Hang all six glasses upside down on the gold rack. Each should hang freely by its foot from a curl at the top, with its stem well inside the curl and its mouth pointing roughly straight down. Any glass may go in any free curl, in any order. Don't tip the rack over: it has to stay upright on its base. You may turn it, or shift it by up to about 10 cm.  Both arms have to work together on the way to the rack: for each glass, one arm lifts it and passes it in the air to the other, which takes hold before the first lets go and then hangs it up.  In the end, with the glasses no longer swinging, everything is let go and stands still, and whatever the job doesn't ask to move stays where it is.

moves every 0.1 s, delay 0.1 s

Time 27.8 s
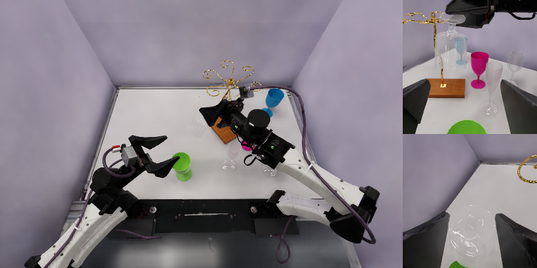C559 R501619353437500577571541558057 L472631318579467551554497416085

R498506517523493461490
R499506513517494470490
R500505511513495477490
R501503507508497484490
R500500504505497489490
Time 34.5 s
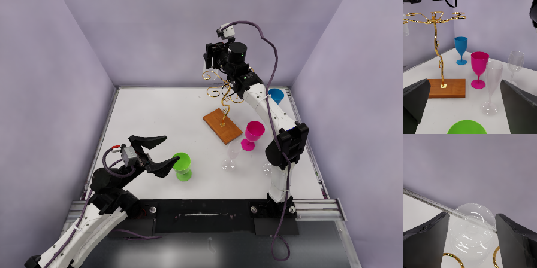C559 R508615422460502591591500540057 L472631318579467552554497416085

R513532490495498494490
R513522482497498495490
R512509478500498496490
R514506480499499499490
R515512484496500500490
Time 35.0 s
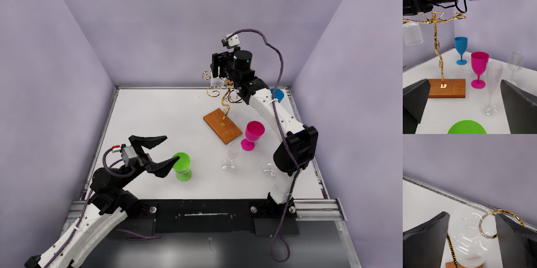C559 R516622416462511592592498539057 L472631318579467552554497416085

R516518493495501501490
R516522499494502502490
R511527511494502503490
R507528520495501503490
R505525522496501503490
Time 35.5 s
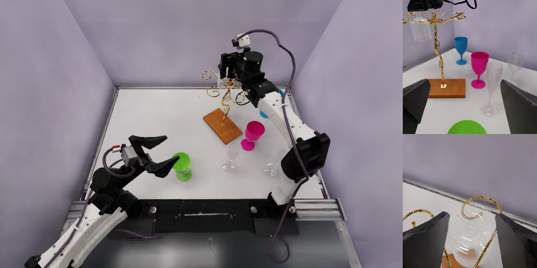C559 R524620413466511593594500535057 L472631318579467552554497416085

R503525523497500502490
R503523525498501500490
R503520526500501498490
R502520525499501498490
R501522525498502497490
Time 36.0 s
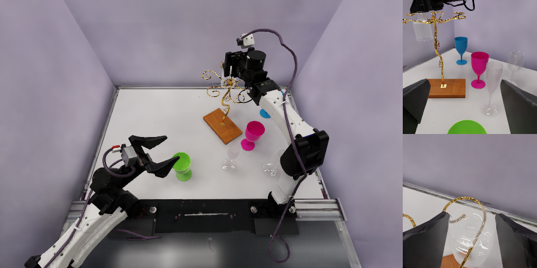C559 R529623417469512594595501531057 L472631318579467552554497416085

R491523523497500497490
R482524521497498497490
R478526519497497497490
R476528517496497496490
R474525515497496497490
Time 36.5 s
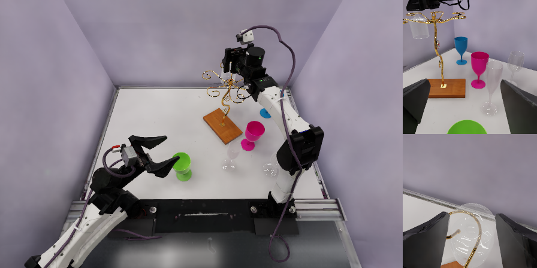C559 R528621423470509595595500530057 L472631318579467552554497416085

R472521512499496498490
R475513502500495498490
R478505493501495499490
R481506491501496499490
R483506490501496499490
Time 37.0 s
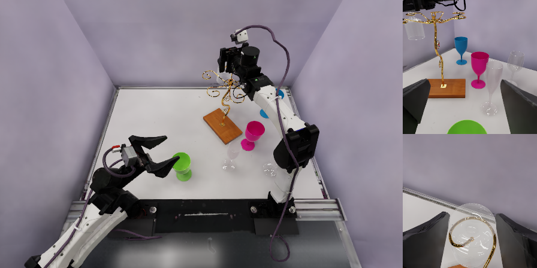C559 R523621423467509594594499533057 L472631318579467552554497416085

R492503493501498499490
R500501497500499500490
R500503501
R497507501
R497508502
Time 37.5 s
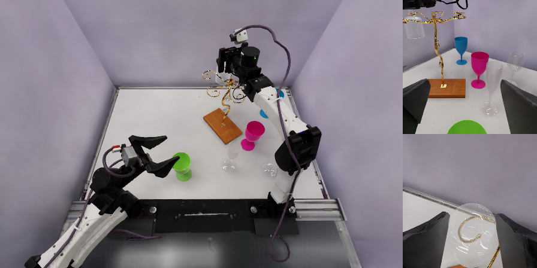C559 R522619420465508594594499535057 L472631318579467552554497416085

R497508502
R497508502
R497508502
R497508502
R497507501
R497507502
R498507502
R498507502
R498507502
R498507502
R498507502
R498506502
R499506502
R499504502
R499504502
R499503501
R499503501
R499503501
R499503501
R499502501
hold
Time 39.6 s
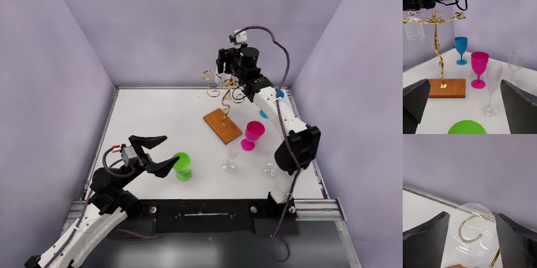C559 R521621420465508593594499535057 L472631318579467552554497416085

hold
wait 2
R500502499
R500505499499500500490
R500506499
R500505499
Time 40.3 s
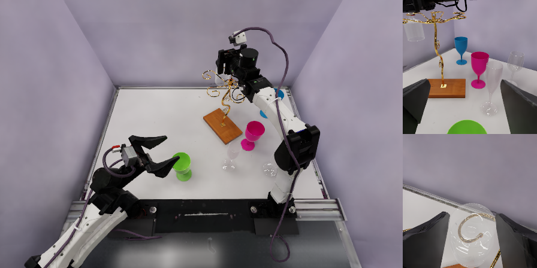C559 R521622421465509593594499535057 L472631318579467552554497416085

R500502499
hold
R500498499
R500498499
R501498499500500500516
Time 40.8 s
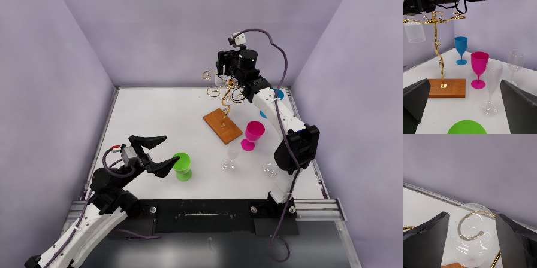C559 R521623421465510593594499535057 L472631318579467552554497416085

R501498499500500500516
R501498499500500500514
R501502498
R501505497497500499500
R501505497497500499500
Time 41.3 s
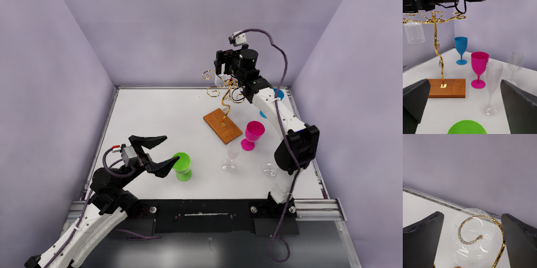C559 R521622421465507593594499535071 L472631318579467552554497416085

R501505498497500499500
R502496497499500499514
R502486497501501500514
R508472494504501502510
R513458490506501503500
R527459476503501503500
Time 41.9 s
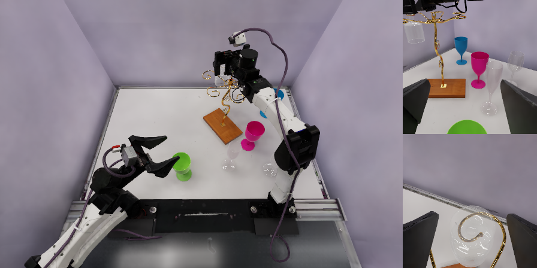C559 R521622420465509593594499535085 L472631318579467552554497416085

R541463464499501503500
R555474449494503503500
R560493440489504502500
R557513437486505502500
R554526438484506502500
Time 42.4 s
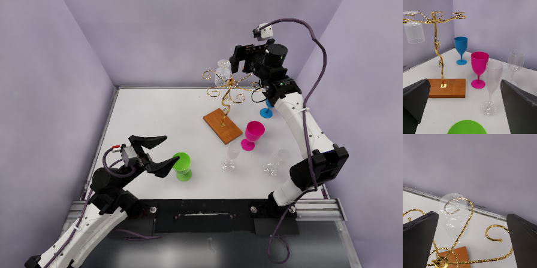C559 R539607404469507595595502531085 L472631318579467552554497416085

R553534439484508502500 L504501501497501502500
R552534439485510502500 L509503502494503505500
R552533438487512501500 L521508505486505512500
R551532437488514501500 L530509509479507518500
R551535438489516500500 L540510510474508525500
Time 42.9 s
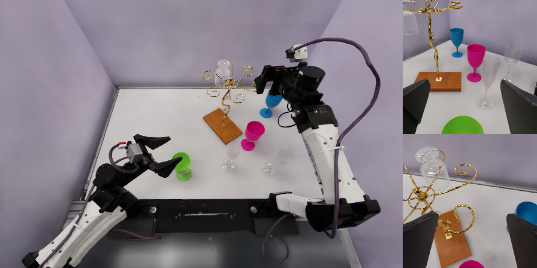C559 R561612378481517597598506518085 L476634319583476551551493414085

R551538439490517499500 L545517513471508531500
R548540443491518498500 L549526513471507537500
R547541447491520497500 L550531511472506541500
R540537456492519497500 L549534508476505543500
R537535464492517496500 L547533506481505544500
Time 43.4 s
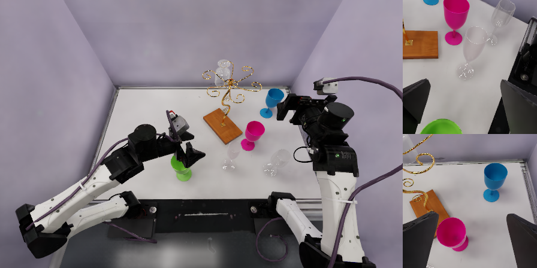C559 R578619351502520598600505497085 L498639324588529538544481412085

R529529475493514496500 L541533504487504543500
R524528483492512497500 L537528503493504541500
R515523493493507498500 L527525502497504536500
R512517498494505498500 L518522502500503532500
R509514502494504499500 L504516502501502524500
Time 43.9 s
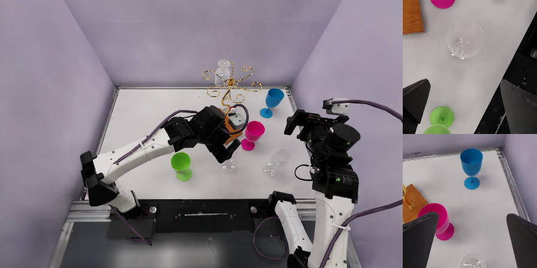C559 R586624341516521597599502483085 L521652326565572524545490411085

R507513503495503499500 L497508502502501517500
R506512503495503499500 L492500501502501510500
R506512504495502499500 L492495501502501505500
R505511504496502500500 L495493500
R504509504496501500500 L497493500
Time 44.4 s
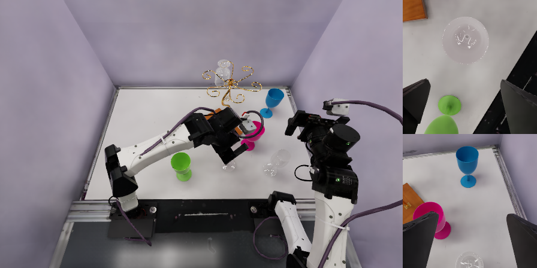C559 R587625340518522596598501481085 L522657327551583524545498411085

R503507503497501500500 L498492500
R502503501 L499492500
L500492500
R500498499 L500494500
R500498499 L500497500
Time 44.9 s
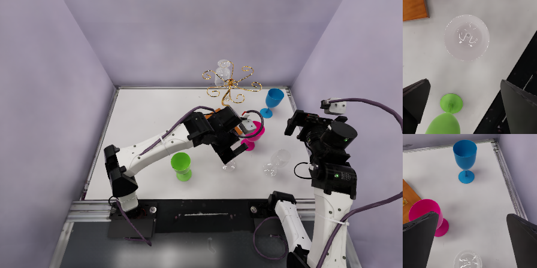C559 R588627341519526595598500480085 L522655327551583524544499410085

R500498499
R499498499
R499498499
R498498500
R499498500
R499498500
R499498500
R499498500
R499498500
R499498500
R499498500
R499498500
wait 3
L510504501
L520508502501501498500
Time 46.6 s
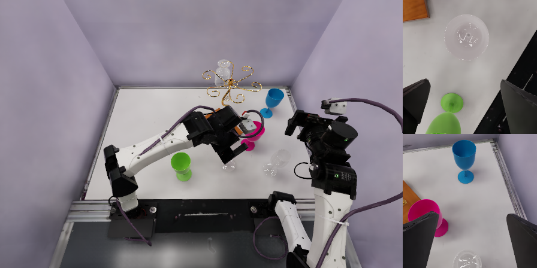C559 R588627341520526595598500480085 L522655327551583524544500410085

L519508502
L514508501
L507503502
L505499503
L504499503
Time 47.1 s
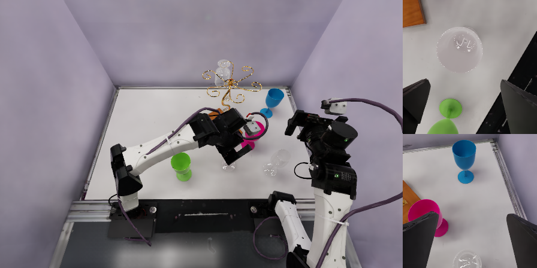C559 R588627341520526595598500480085 L526657326551582524542500409085

L504500502
L501511508499497501500
L499524514498496503500
L501535516498496504500
L504543516497496505500
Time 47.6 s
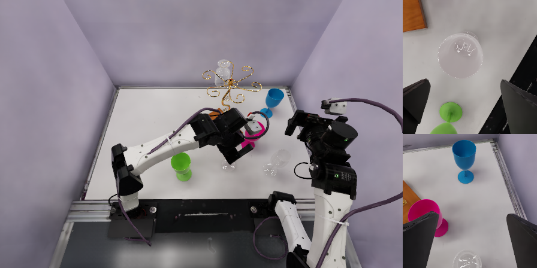C559 R588627341520526595598500480085 L527658328552581525543500410085

L505544516497497505500
L508540515498497503500
L506533513498498502500
L504527510
L505514506499499500500
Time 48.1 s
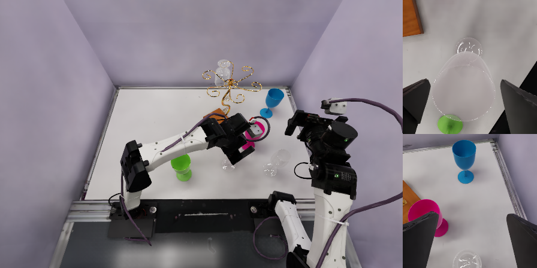C559 R588627341520526595598500480085 L532669331550583524544500410085

L506504501500500499500
L503503499
L501502499
L500502501499499500460
L499503501499499500460
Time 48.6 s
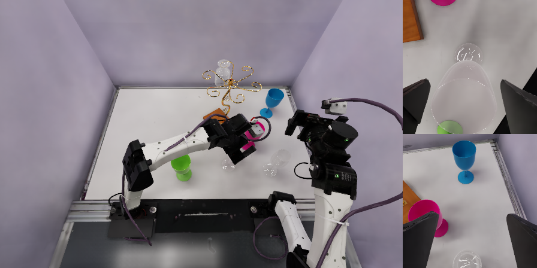C559 R588627341520525595598500480085 L533670332551582525544500410079

L499503501499499500465
L499503501499499501488
L499503501499499501488
L499503500499499500488
R496498499501500504500 L499503500
R493496498501499507500 L499503500
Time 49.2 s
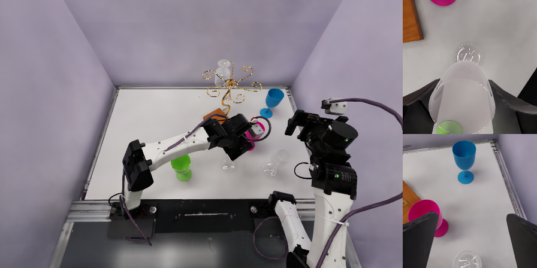C559 R588627341520525595598500480085 L533670332551582525544500410052

R484491495501498517500 L499503500
R476489492500497527500 L499503499
R465487489498495538500 L499493499
R459490488495494546500 L498484499500499499490
R457494488490494551500 L492466498500495493490
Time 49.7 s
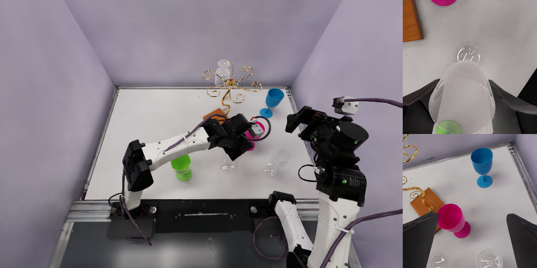C559 R581618338511522597596522484085 L533670332551582525545500411052

R456496487487494554500 L486449497500492487490
R456497487483494555500 L477426494505490476490
R457497486481495555500 L467405492510489466490
R459496485478495555500 L463389490518492458490
R460496484476496554500 L468380491525496453490
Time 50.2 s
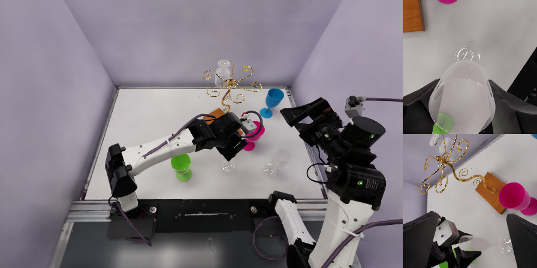C559 R567611334488529595570571487085 L526659328560574530552493415052

R460496482473495553500 L472383493531498452490
R460496481471494552500 L473390493533498453490
R462498481469492548500 L474397491533499455490
R463501483468491545500 L473398489532499456490
R469504486469491538500 L476404485529500458490
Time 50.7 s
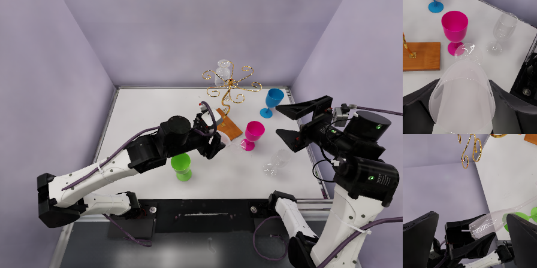C559 R554606328462537585524593471085 L513626324585525547550491414052

R474506489471491532500 L477411481525502461490
R480506492477493524500 L482426481520503468490
R485505493482494518500 L484440483515503474490
R489505494487496512500 L489455487511502482490
R493505496490497509500 L492468490509502487490
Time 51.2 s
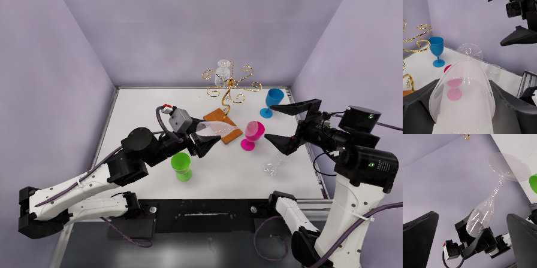C559 R547606326445541573499587451085 L507605319587485547546491412052

R495506498492498506500 L493475493507501491490
R496506498493498505500 L493480494506501493490
R497507499493498504500 L493481494506501494490
R497507499494498504500 L493482494505501494490
R498506499494498503500 L494483494505501494490
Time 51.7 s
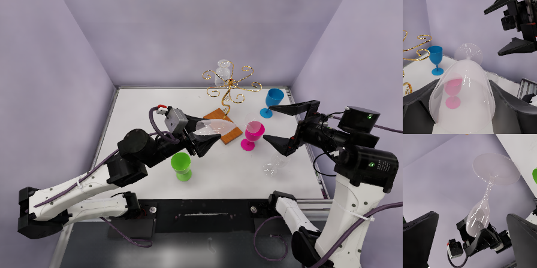C559 R546605325443541571496585448085 L506602319586479546545491411052

R498506500496499503500 L495487495504501496490
R499505500497499502500 L499494497503501498490
R500504501 L502500498
L503504500
L503505500
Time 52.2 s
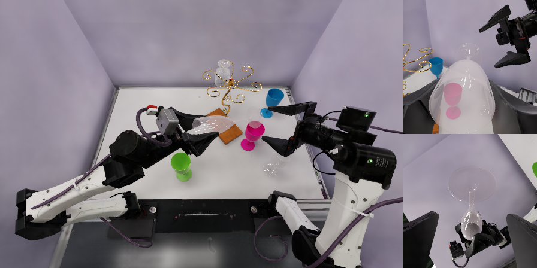C559 R545607325440542568495583444085 L505597317585472544544493411052

L502505501
L502505502
L502505501
L502505502
L501504501
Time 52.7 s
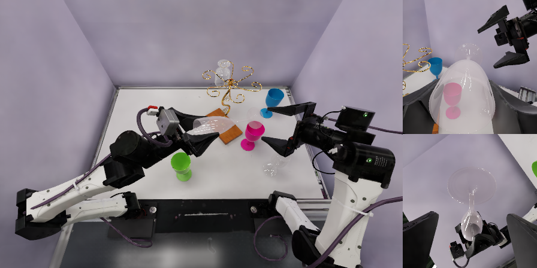C559 R545607325440542568494582444085 L505597317585472544544493410052

L501503501
L500502501
L500502501
L500502501
L500502501
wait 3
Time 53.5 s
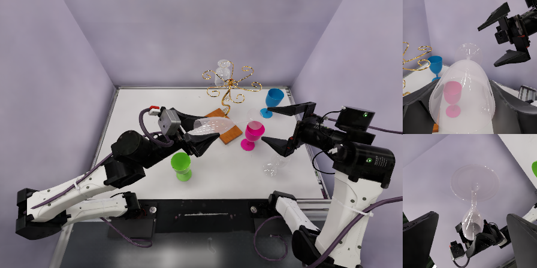C559 R545607325440542568494582443085 L505598317586473544544493410052

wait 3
R500505504500501500500
R500511508499502500500
R500510507
R501505507
R502500505500503500500
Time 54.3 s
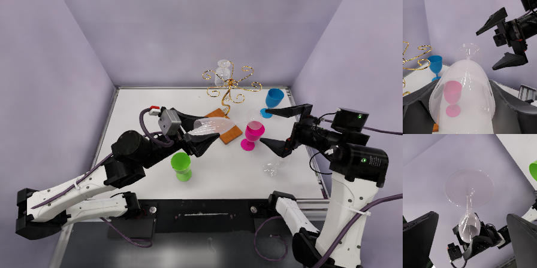C559 R545610326440543567495582443085 L505598317586474544544493410052

R502499504
R502500503
R502500503
R499503506
R497505508
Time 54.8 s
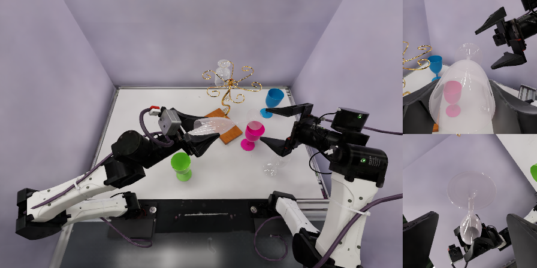C559 R545610327441543568494582444085 L505598317586474544544493410052

R492508513
R491509517
R490509521
R491509524500504500500
R494506523501505500500
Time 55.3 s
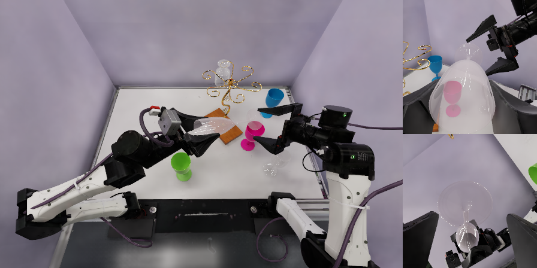C559 R541614330439544566495581441085 L505598317586474544544493410052

R495504520501505500500
R499501515502504500500
R501498509502503500500
R502497506502503500500
R502498504
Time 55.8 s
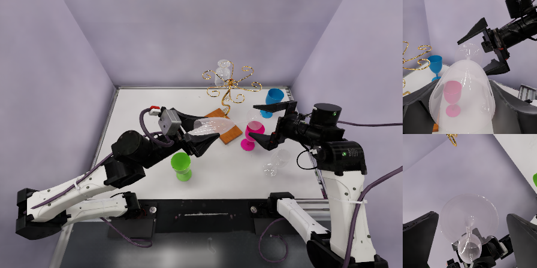C559 R539616334440543568494582443085 L505598317586474544544493410052

R501499503501501500468
R501499502500501500468
R501499501500500500477
R501500501500500500484
R500500501500500500484
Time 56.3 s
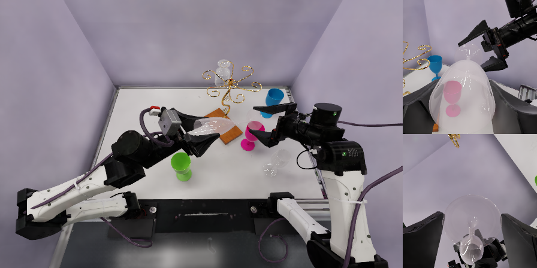C559 R539615335441543569493582443069 L505598317586474544544493410052

R500500500500500500484
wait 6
L500499500500499500534
L500500500500499500534
L500500500500499500529
L500502500
L500504500
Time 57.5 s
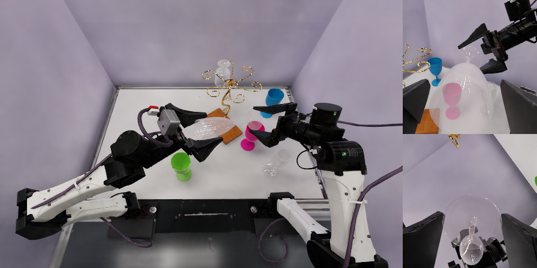C559 R539615335441543569493582443069 L505597317585472544544493410085

L500504500
L501504500
L494506497
L487508493
L476512488
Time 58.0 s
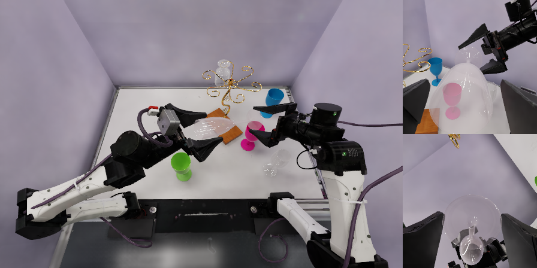C559 R539615335441543569493582443069 L504597317585472544544493411085

L469516484
L466521483498500505500
L467527485497500507500
R505501504502502498490 L472542492494498516500
R510503508504505495490 L477558500491497524500
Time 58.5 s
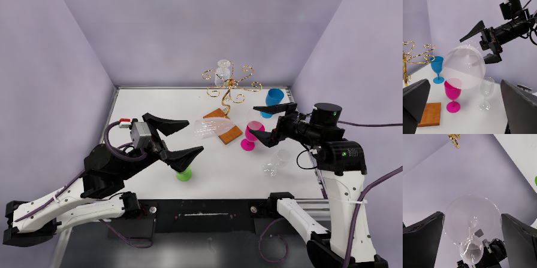C559 R539615335441543569493582443069 L490598310584469544544493410085

R521507517510509488490 L479575507486495533500
R532511525515513481490 L482592512482494542500
R540513533522513471490 L477597512478493545500
R544513537526512463490 L472593507477494546500
R546511541528510457490 L470588503475495544500
